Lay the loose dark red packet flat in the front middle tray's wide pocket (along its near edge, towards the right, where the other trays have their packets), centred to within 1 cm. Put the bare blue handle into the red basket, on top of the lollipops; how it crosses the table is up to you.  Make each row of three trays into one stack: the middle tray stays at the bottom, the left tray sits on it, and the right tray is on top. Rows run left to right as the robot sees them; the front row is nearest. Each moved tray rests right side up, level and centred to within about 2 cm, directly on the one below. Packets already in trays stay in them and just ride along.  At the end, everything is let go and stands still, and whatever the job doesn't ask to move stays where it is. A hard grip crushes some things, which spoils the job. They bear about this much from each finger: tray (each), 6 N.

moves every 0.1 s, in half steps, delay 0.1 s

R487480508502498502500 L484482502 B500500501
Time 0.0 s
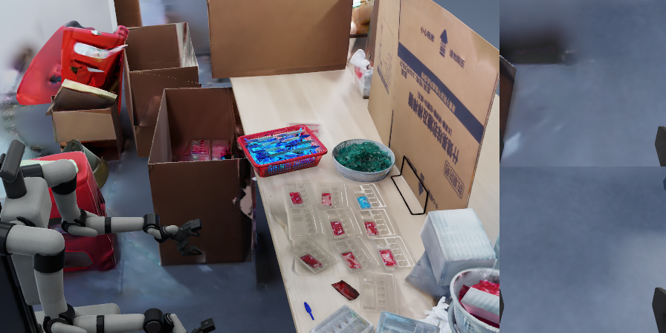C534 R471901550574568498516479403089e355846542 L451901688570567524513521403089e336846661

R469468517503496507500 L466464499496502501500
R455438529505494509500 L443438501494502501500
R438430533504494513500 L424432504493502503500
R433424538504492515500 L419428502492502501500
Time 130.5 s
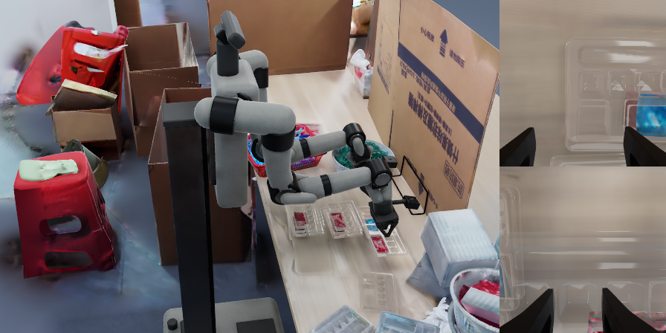C534 R610802596522597502512499401028e525746582 L603798643534594504511500401051e511748634

R505496586e502474579 L459490556501504494500
R504498582e500470581 L459490554499504494500
R503496598506502499500 L459490558501504494500
R506494566 L470498538
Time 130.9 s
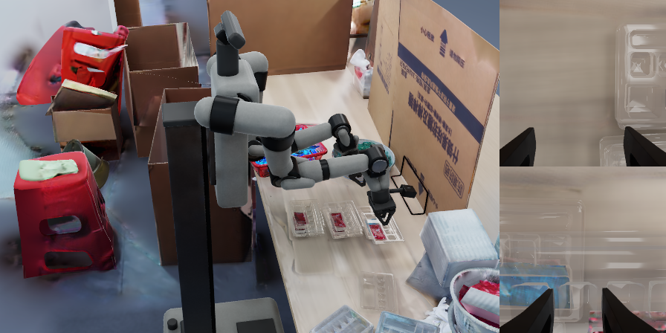C534 R610803611522597502512499401028e526742594 L597794655541591504509500400051e502753643

R506494554 L471498532500502498500
R507498546 L471494530497502495500
R503498555 L472492538
R506492550 L473500530500502498500
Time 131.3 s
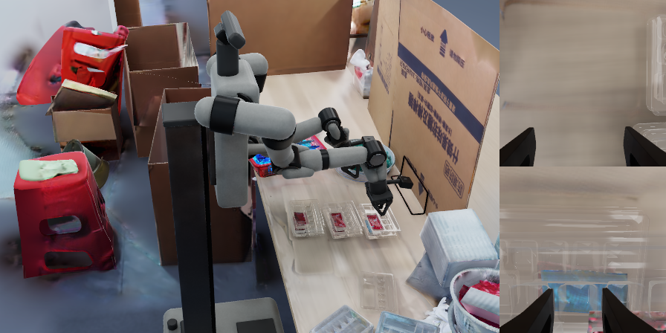C534 R610803621522598502512500401028e527737601 L592792663544590504509500400051e496754649

R507494535 L479498519
R506496525e504476529 L483500516498502498500
R507496521e502478527 L486500514
R505494531506502499500 L488500510
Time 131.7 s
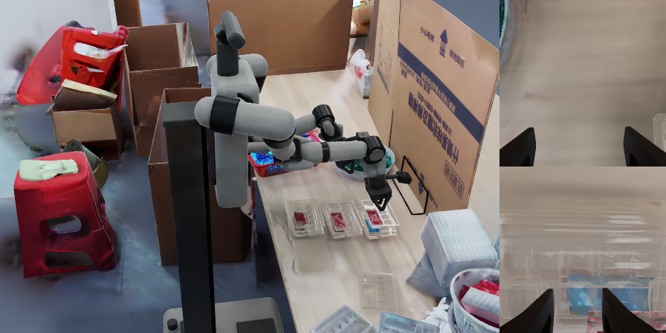C534 R611802625523597500511497401028e529734606 L590791667545589504509500400052e493755652

R502498527 L489498508498502498500
R503496519 L489498506
R505494519 L489500508
R507494519 L489502504
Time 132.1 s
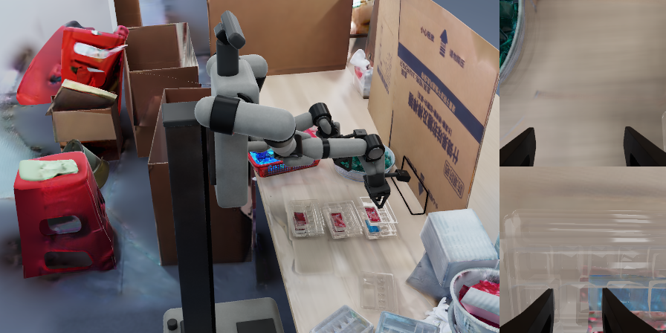C534 R610803629521598502511499401028e529732608 L588791669546589504508500400052e491755654

R506494513 L493500503
R509492507 L494502497
R507492505 L494502497
R507494505 L495502495
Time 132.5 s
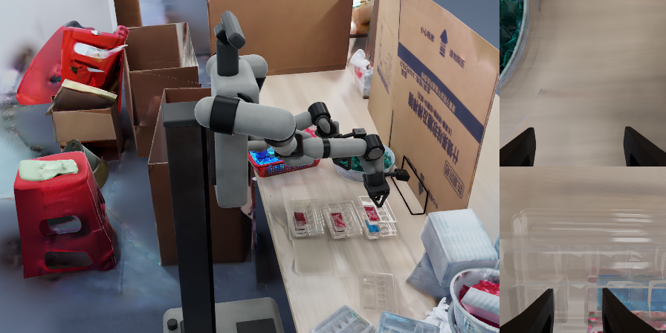C534 R610803630521598502511499401028e530731608 L588790670547588504508501400052e490755655

R507494505 L494502497
R507494505 L495502495
R503494505 L496502497
R502496502
hold
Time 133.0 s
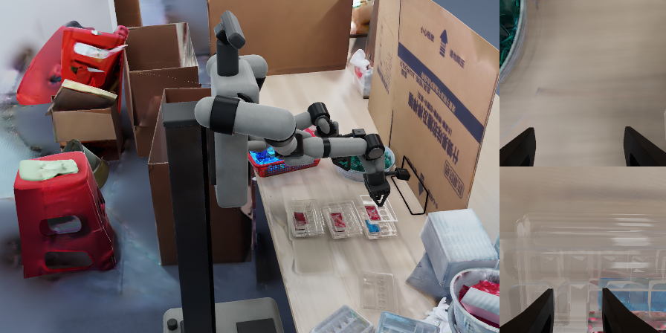C534 R611803631522598502511500401028e530731608 L588791669546589503508500400052e490755655

hold
R502516502
R504532503
R498536500
R500524498
R504512499
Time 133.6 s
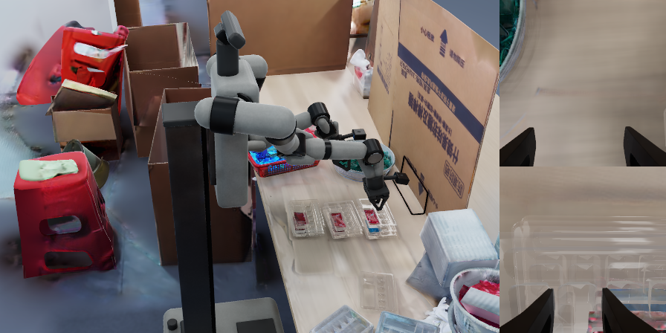C534 R611808632522597503511501401028e532730607 L588791669546589503508500400052e490755655

R500510498
R499506496498500500512
R501502496498500500512
R499502496498500500508
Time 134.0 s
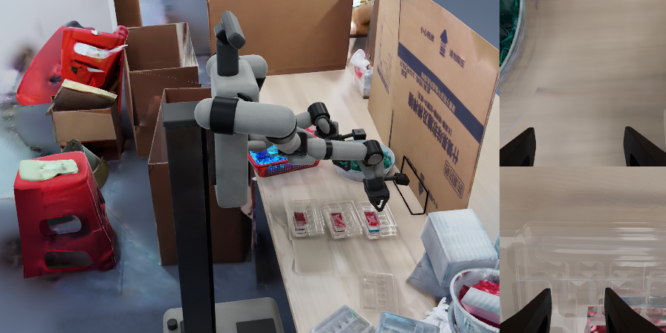C534 R612809632523597503511501401038e532730607 L588791669546589503508500400052e490755655

R499502496
R499502494
R501500496
R495478495
R488454496
R479442480503492494513
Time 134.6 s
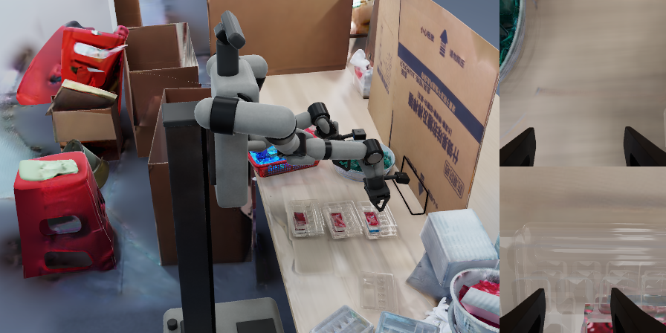C534 R612804631524597502511499401039e529733605 L588791669546589503508500400052e490755655

R469448463504482490513
R463466440504474486507
R457484426502470486500
R461482425503468482500
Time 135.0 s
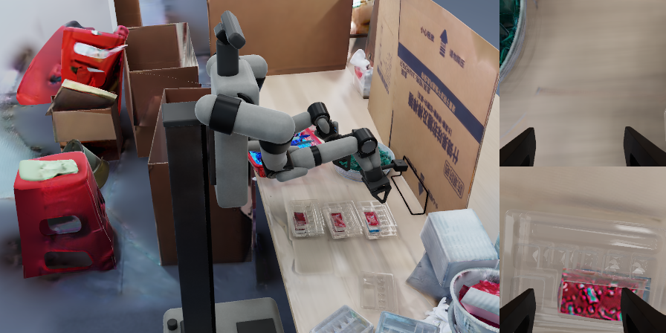C534 R608793623535593510527500404051e519744594 L587791669546589503508500400052e490755655

R466472432505468483500
R475482454504478490500
R484494475501488496500
R489494494502492498500
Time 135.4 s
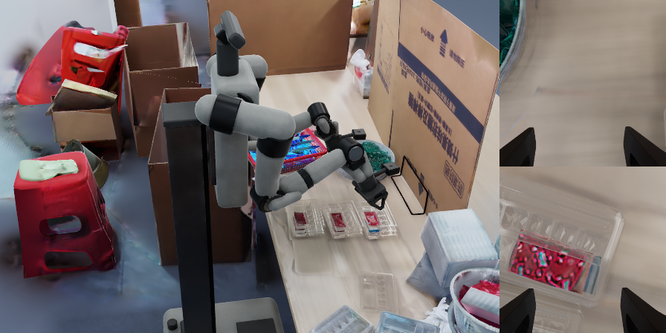C534 R603790612541590517540498409051e513752575 L588791669546589503508500400052e490755655

R492486497505492497500
R491492493504492499500
R492494497502494498500
R496496501
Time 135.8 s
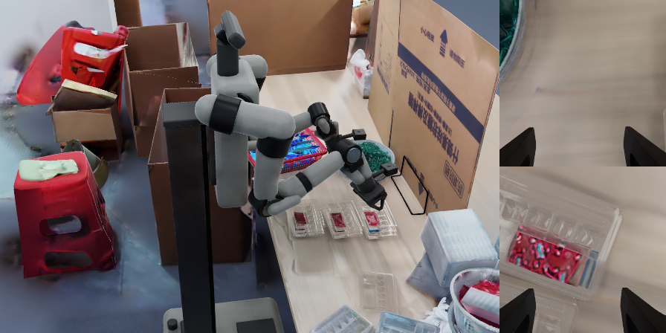C534 R602788610543588519544498410051e512753571 L588791669546589503508500400052e490755655

R495496505
R497496506
R497496506
R497498506
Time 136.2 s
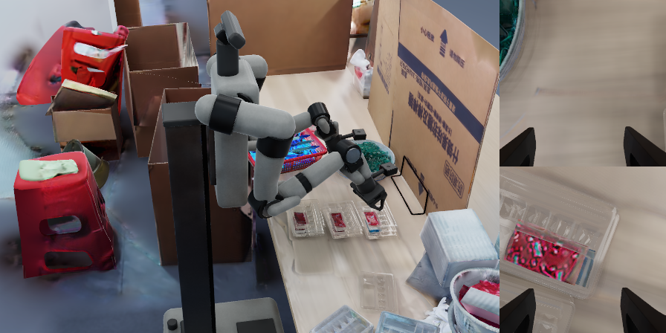C534 R602788610543588519544498410051e512753570 L588791669546589503508500400052e490755655

R497498506
R497498504
hold
hold
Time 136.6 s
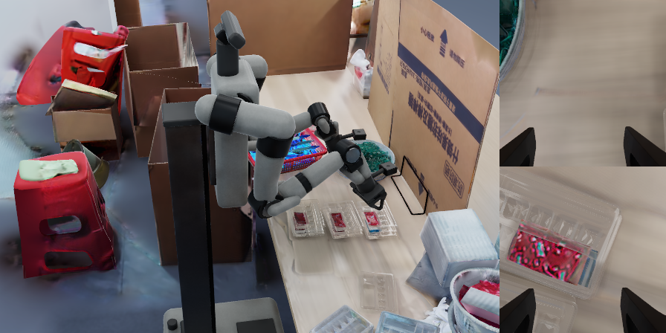C534 R602788611543588520545499411051e512753570 L588791669546589503508500400052e490755655

hold
hold
hold
hold
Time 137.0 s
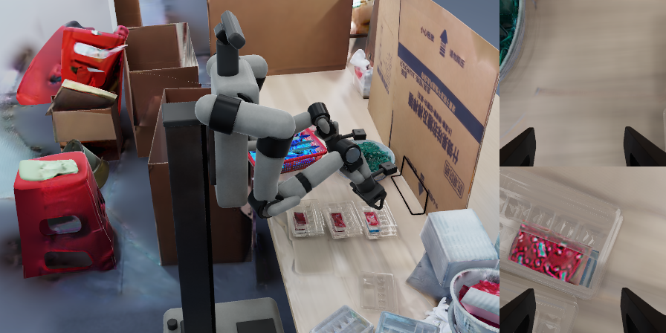C534 R602788611543588520545499411051e512753570 L588791669546589503508500400052e490755655

hold
hold
hold
hold
